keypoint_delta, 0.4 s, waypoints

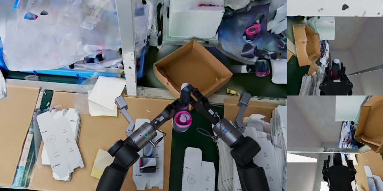R 155 886 384, -65 0 76, 0 100 0, 62. L 127 889 353, 74 0 67, 0 -100 0, 31. Camera 1052, 0 92 39, 100 0 0

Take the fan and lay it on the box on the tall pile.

R489500513499505500500496500 L500500500500531500500469500
